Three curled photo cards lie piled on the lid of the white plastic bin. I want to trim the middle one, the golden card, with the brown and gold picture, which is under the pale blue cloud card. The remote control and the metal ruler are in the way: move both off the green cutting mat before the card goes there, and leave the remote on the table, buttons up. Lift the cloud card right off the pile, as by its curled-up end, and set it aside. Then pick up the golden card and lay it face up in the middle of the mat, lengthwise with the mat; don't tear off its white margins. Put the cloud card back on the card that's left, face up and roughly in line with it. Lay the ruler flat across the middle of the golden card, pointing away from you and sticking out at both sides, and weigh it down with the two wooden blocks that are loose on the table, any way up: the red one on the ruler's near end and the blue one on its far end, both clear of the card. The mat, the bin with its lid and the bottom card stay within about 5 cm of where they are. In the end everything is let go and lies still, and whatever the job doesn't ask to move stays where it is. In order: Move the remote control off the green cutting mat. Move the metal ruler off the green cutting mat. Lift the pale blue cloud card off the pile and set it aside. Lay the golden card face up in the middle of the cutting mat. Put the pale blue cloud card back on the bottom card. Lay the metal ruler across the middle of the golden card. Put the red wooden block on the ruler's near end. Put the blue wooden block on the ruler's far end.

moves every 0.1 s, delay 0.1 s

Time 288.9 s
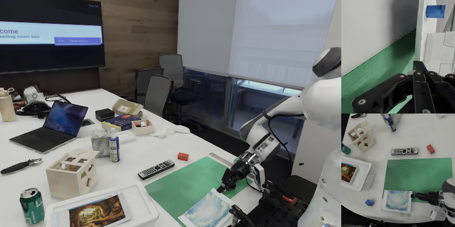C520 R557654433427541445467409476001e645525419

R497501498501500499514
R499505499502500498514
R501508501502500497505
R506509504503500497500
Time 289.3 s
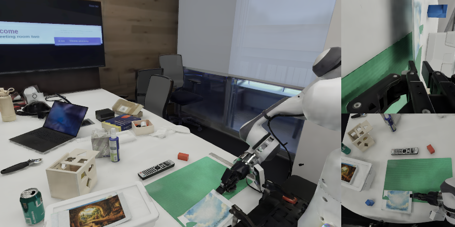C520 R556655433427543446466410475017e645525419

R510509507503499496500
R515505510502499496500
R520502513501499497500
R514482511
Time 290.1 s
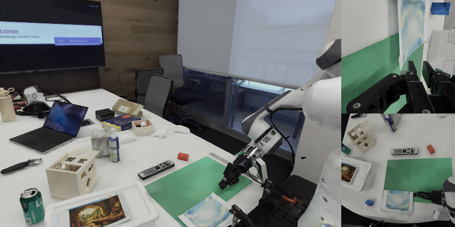C520 R558646437429547448463412471017e645517417

R459465480498505498500
R460474480499506498500e487474499
R460478482498506498500e487479500
R461479483499506498500
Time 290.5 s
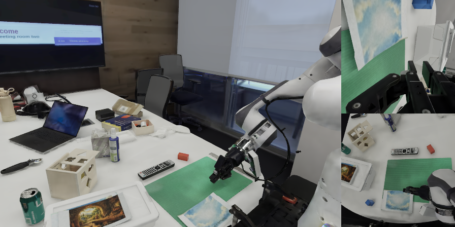C520 R545637431427548451461412472017e644509416

R461480486499505497500
R460480486499505497500
R459480487499505497500
R460480487499505497500
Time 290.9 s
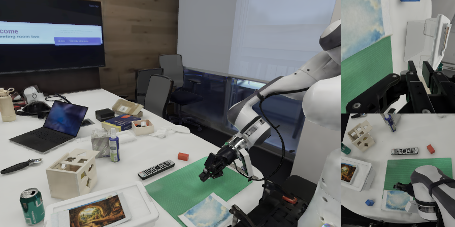C520 R533631425426549454459413473017e641506416

R459480487499505497500
R459481488498505497500
R459481488498505498500
R457484488499505498500
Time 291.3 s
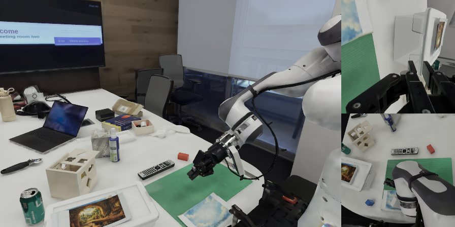C520 R521625420425550457457413475017e638504417

R455487488499505498500
R455490489498505498500
R452495489498505499500
R449499489498505499500
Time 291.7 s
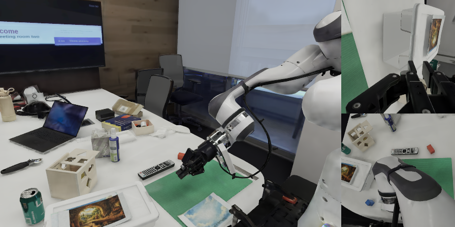C520 R511622416425552459455415474017e634503419

R448502489497505500500
R446504488497506500500
R445506490497506500500
R444507492497506501500
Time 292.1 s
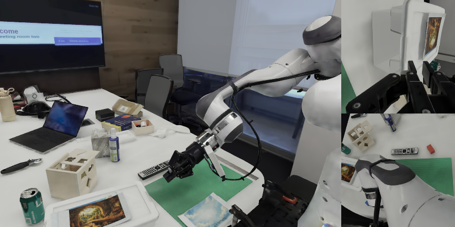C520 R499622410426555461452416474017e627508423

R443509493496506501505
R442509493496506501505
R444510493496507501500
R455508497496506501500
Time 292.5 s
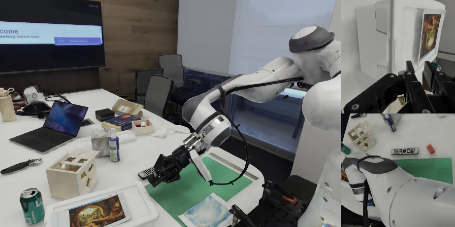C520 R487623405425556463451417473022e618515427

R460508498496506500500
R466508500496506500500
R468507501496505500500
R470507501496505500500
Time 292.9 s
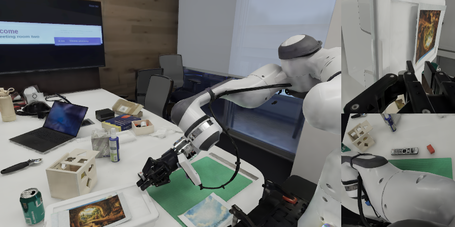C520 R478624402425556465451417474022e611522429

R473507501496505500500
R476506501496505500500
R478506501495504500500
R479506501495504500500
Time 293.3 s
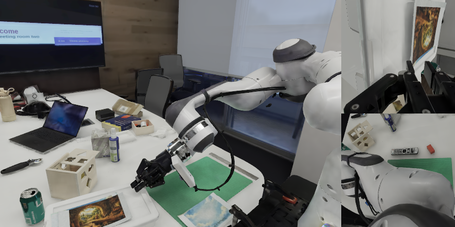C520 R473625401424556466450417474022e607525429

R479507502496504500500
R480506501496504499500
R482506501496504499500
R485506502496504499500
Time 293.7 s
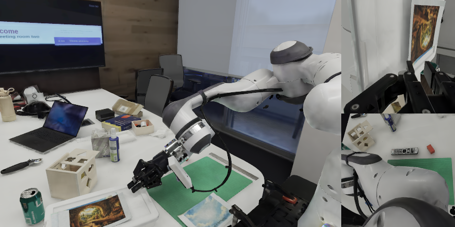C520 R470625400424556466450417475022e606526429

R487506503496504500500
R489505504496504500500
R489505504496503500500
R489505504496503500500
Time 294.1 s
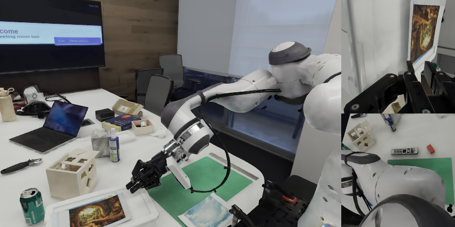C520 R469625400424556467450417475022e604527429

R490505503496503500500
R492503501497502500500
R495502500
hold
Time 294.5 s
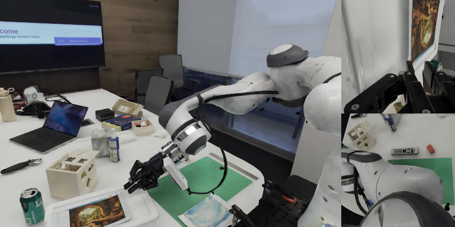C520 R467627401423555467449416479022e603529429

hold
R502498500
R502498499
R502498499
R503499499
R503499499
R503499499
R503499499
R503499499
R503499499
R503499499
R503499500
R502499500
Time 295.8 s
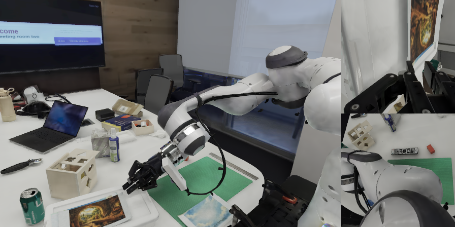C520 R466627401423555467449416480022e603530429

R502499501
hold
hold
hold
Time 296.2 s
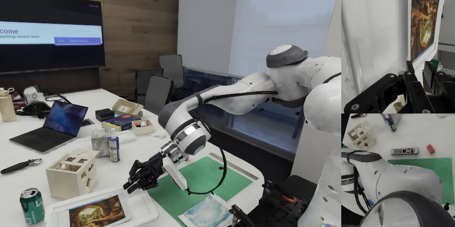C520 R467626401423555467449417479022e603529429

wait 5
R499504500
R498507499
R498508499
R496510499
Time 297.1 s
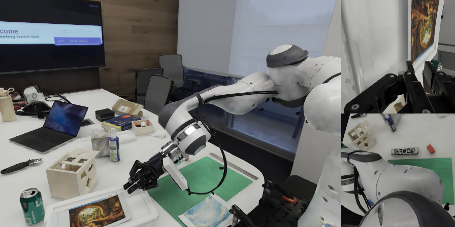C520 R467627401423555467449417480022e603529429

R494511499
R493510499
R492511499
R491512499
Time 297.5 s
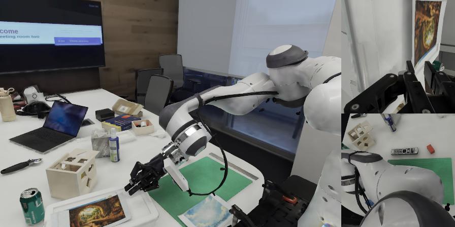C520 R468628400424555467448417480022e603530429

R490514499
R489515500
R489515500
R489514500
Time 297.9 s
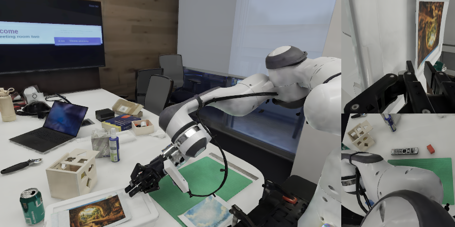C520 R468630400424556466448417481022e603531429

R490514500
R490514500
R490514500502499502500
R490515500502499502500
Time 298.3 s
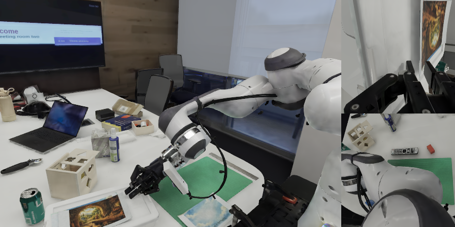C520 R468631400424556466447417482022e602532429

R490515500503499503500
R490515500503499503500
R491516500503499502500
R491517500503499502500
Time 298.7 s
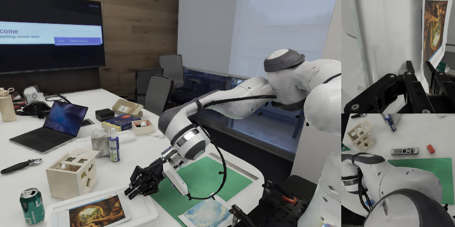C520 R468632400424555466448417482021e602533429

R500500500500500500500
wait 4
R495500499502499501500
R489499498503499502500
R485499496503499502500
R480500494503499502500
R479502494503499501500
R478504496503500501500
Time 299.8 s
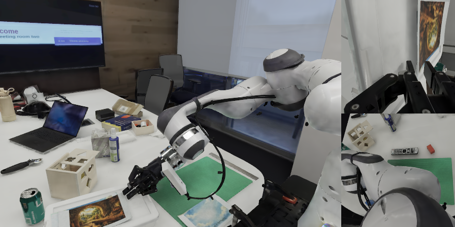C520 R466631399424555465449416481021e601532429

R480505498
R482505500
R484504502
R486503503501503502500
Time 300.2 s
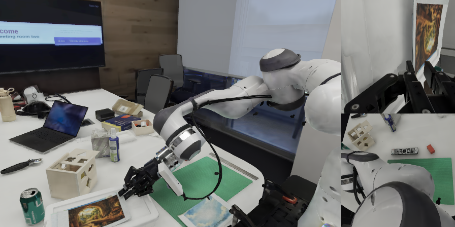C520 R463630397424555464450416479021e598533429

R487501503500503505500
R488500503498503507500
R489497503497503511489
R490494504496502514489
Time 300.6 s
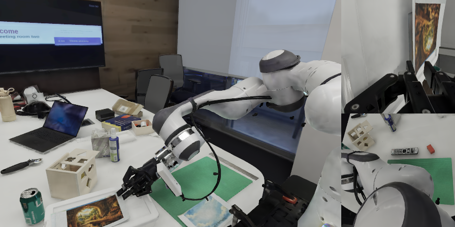C520 R462630397423553464451415481021e599534429

R491492505496502515484
R491491505497502516493
R491489504498502514490
R490487503499502513500
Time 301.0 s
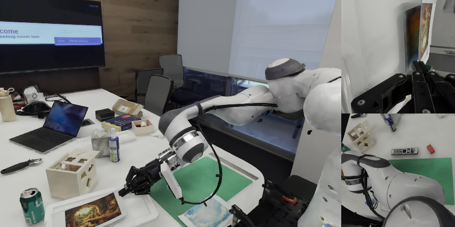C520 R462628397418542462460409486003e606541429

R490478501500502510500
R490471500501501508500
R491463500502501506500
R494459500502501504500
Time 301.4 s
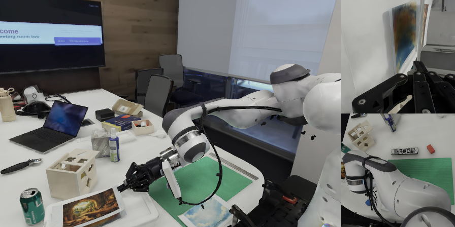C520 R460621397415535462466407489001e609544428

R497471501502501502499
R501484502
R502495503
R502500504
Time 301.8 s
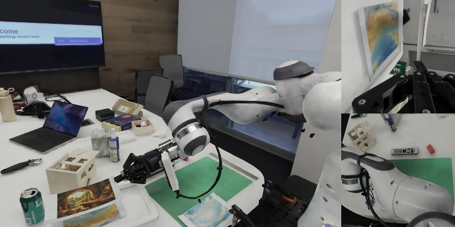C520 R459614397414533461469406488001e611542429

R501501504
R500501504
R500500503
R499499502
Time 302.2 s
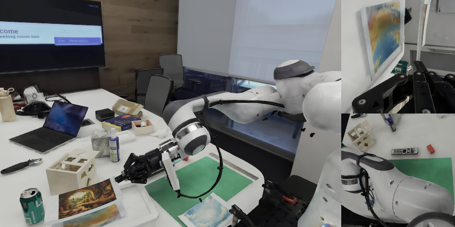C520 R460614397414535462468406487001e611542429

R499498502
hold
hold
hold
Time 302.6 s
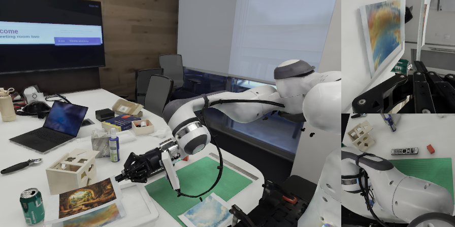C520 R460614398414535463467406487001e612541429

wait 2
R510501509
R521501519
R531502527
R539502530
R543502531501497500499
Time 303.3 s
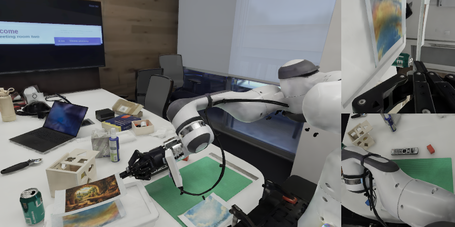C520 R465614405412534466468406489001e617540428

R543502529501496500499
R543502527502495499499
R542503526502495499499
R541503525502495498499
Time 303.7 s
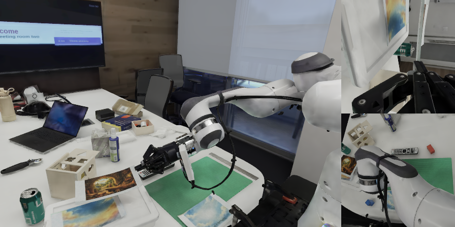C520 R476614416412533467469406490001e626533427

R541503525502495498499e515459494
R542502525501495498499
R541502526501495498499
R541502529501495498499
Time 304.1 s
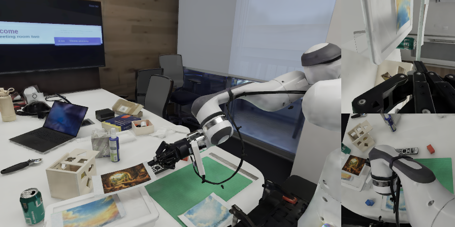C520 R486615423412533466469406489001e632526425

R541502531501495499499
R539503531501495499499
R539503531501495498499
R539503531501495498499
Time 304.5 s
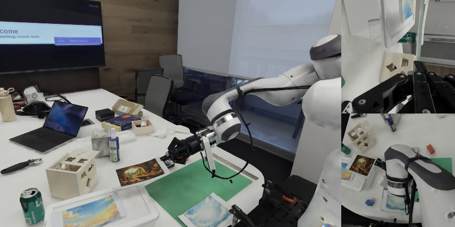C520 R498615434412533466469406490001e638519422

R539503531501495498499
R539505531502494498499
R540508531502494498499
R538509530502493498499
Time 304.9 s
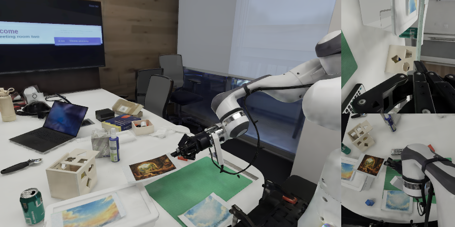C520 R507616442412533466469406489001e640516420

R537514529502492497499
R536518529502491497499
R534520528502490497499
R533524528503489496499e481503510
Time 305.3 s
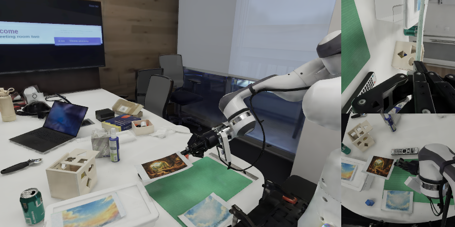C520 R520620452414534463468406486001e641516420

R531527528503488496499e477507512
R529529528503488495499
R528530529503488496499
R528530530503488496499
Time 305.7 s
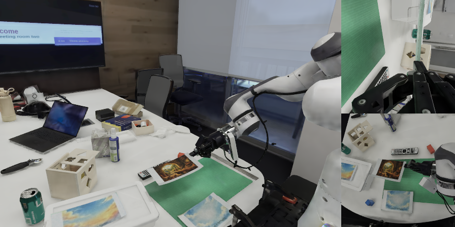C520 R530626460418538458466408482001e638518421

R529531529503488497499
R530533529503488497499
R530534530503489497499
R529534529502489497499
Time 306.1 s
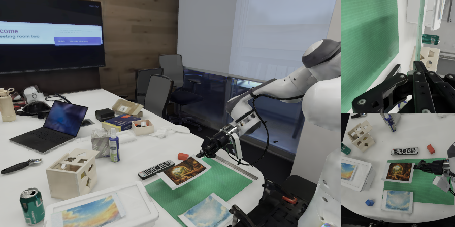C520 R539634468422541453465409477001e635524423

R529535529502489497499
R527535527502490498499
R519529520502492498499
R516528516502493499499
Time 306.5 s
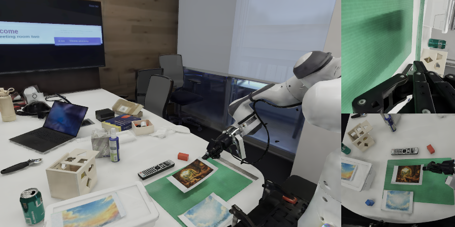C520 R546640475425543450465410475001e631531425

R515527513502493499499
R515525512502493499499e474528505
R514523510502494499499e474526504
R510518508502494499499
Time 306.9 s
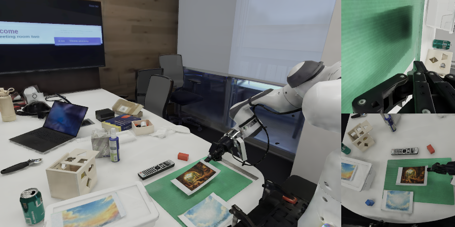C520 R550647479427544448464410474001e628539426

R504514506502495500499
R502512504502495501499
R501512502502496501499
R502512501502496501499
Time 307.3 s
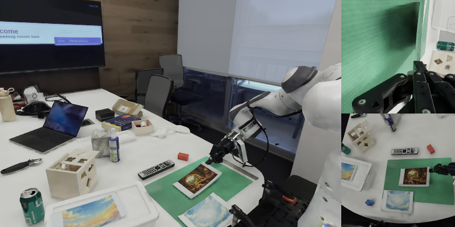C520 R551651480427545448464411473001e625543426

R502512500502496501499e481512502
R502512500501496501499e479512502
R501509501502495501499
R500506501502495500499
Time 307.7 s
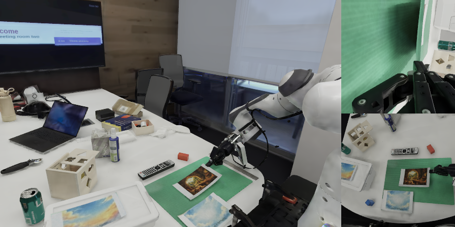C520 R551654480427544448464410474001e623545426

R500503501502495500499
R501501501502496501499
R502501500502496501499
R503501500502496501499
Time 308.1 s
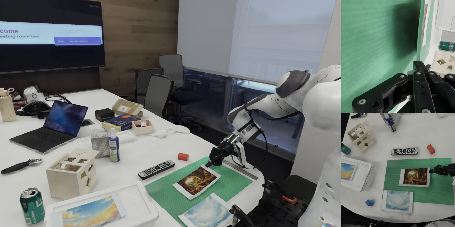C520 R551654480427545448465410473001e621545427

R502502500501496500499
hold
hold
hold
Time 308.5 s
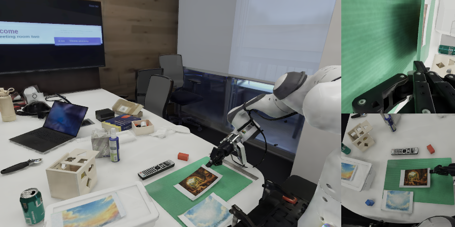C520 R552654480429545446465411471001e619546427

hold
hold
hold
hold
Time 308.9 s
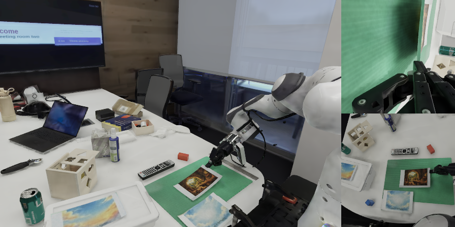C520 R551655480430545445465411471001e618547427

hold
R500498500
R499500499501501500514
R499501498502501499507
R499505498503501497510
